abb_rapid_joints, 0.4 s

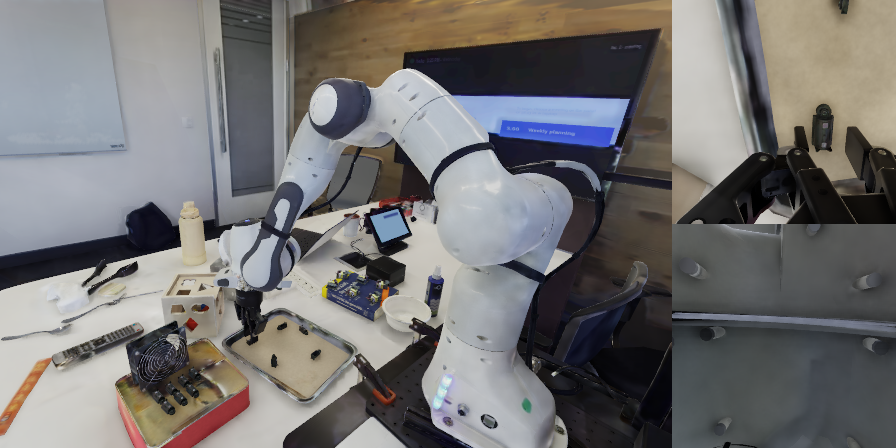R joints -6 55 12 -110 -29 162 -62, 557 94 31, -1 0 -100, -100 0 1, 33. Camera -131 487 664, 65 -68 -35, -70 -71 6
MoveAbsJ [-5.7,55.3,11.5,-110.4,-29.3,162.0,-61.9], vmax, fine, tool0;
g_MoveTo 33.5;

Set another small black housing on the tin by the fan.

MoveAbsJ [-5.1,56.5,10.8,-109.5,-29.6,162.6,-61.6], vmax, fine, tool0;
g_MoveTo 33.6;
